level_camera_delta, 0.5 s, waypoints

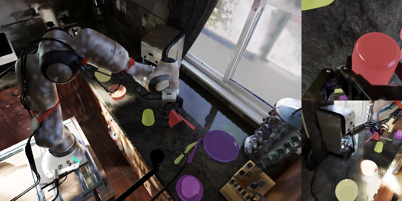R 121 830 598, 12 97 -20, 82 2 57, 67. Camera 915, 0 76 65, 100 0 0

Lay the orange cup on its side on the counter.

R506526522461498470460
